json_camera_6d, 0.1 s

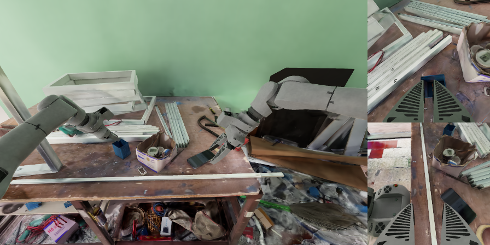R 130 144 665, -51 71 49, 7 -54 84, 71. L -373 86 827, 17 40 90, 79 48 -37, 20. Base. Camera 655, 1 -84 -54
{"right": {"position": [0.130, 0.144, 0.665], "rotation": [-0.857, -0.462, -0.226, 0.068, -0.538, 0.840], "gripper": 0.071}, "left": {"position": [-0.373, 0.086, 0.827], "rotation": [0.584, -0.776, 0.237, 0.793, 0.484, -0.370], "gripper": 0.020}, "base": [0.000, 0.000, 0.000]}

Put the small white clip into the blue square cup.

{"right": {"position": [0.130, 0.144, 0.665], "rotation": [-0.858, -0.462, -0.226, 0.068, -0.537, 0.841], "gripper": 0.071}, "left": {"position": [-0.371, 0.081, 0.824], "rotation": [0.585, -0.775, 0.239, 0.792, 0.482, -0.375], "gripper": 0.048}, "base": [0.000, 0.000, 0.000]}
